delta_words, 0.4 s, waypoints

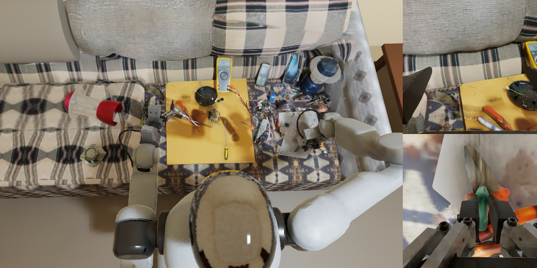R 521 1320 375, 0 100 0, -20 0 98, 13. L -175 1068 518, 13 26 96, 99 1 -14, 98. Camera 1333, 0 95 32, 100 0 0

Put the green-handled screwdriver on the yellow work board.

R up 62 away 1 tipaway 0 close 13
